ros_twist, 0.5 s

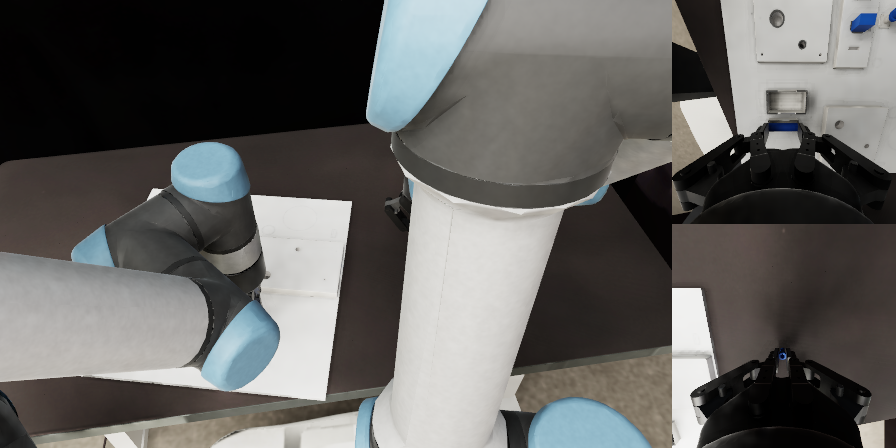R 431 -225 37, 0 -1 -100, -26 -96 0, 11. L 312 62 47, 0 -1 -100, 97 -26 0, 45. Camera -127 -14 708, 67 -8 -74, -15 -99 -2

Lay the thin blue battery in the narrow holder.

right_twist: {linear: {x: 0.000, y: 0.000, z: 0.000}, angular: {x: 0.00, y: 0.00, z: 0.00}}
right_gripper: {position: 0.000}
left_twist: {linear: {x: 0.000, y: 0.002, z: -0.006}, angular: {x: 0.00, y: 0.00, z: 0.00}}
left_gripper: {position: 0.005}
